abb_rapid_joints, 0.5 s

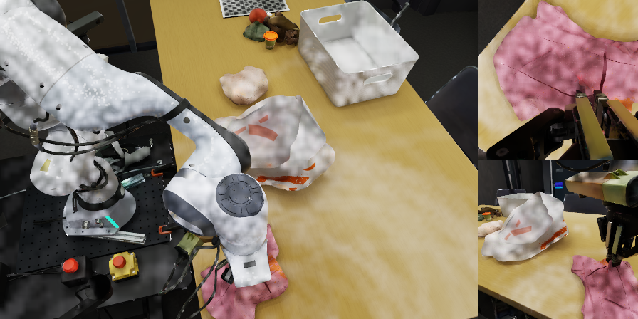R joints -18 -8 -25 -137 -2 131 3, 355 -326 112, 2 2 -100, 71 71 3, 13. Camera 296 -565 879, 12 57 -82, 98 -20 0
MoveAbsJ [-18.5,-8.0,-24.6,-136.7,-1.9,130.9,2.7], vmax, fine, tool0;
g_MoveTo 13.5;

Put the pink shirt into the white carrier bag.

MoveAbsJ [-16.7,-19.3,-17.4,-126.3,-5.9,109.1,13.7], vmax, fine, tool0;
g_MoveTo 0.0;
